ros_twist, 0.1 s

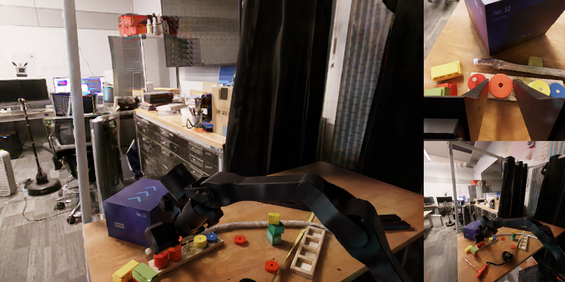R 564 125 79, 64 -2 -76, -4 -100 0, 33. Camera 51 462 506, 71 -65 -27, -68 -73 -2

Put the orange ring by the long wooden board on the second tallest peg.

twist: {linear: {x: 0.011, y: -0.002, z: -0.008}, angular: {x: 0.00, y: 0.00, z: 0.00}}
gripper: {position: 0.027}
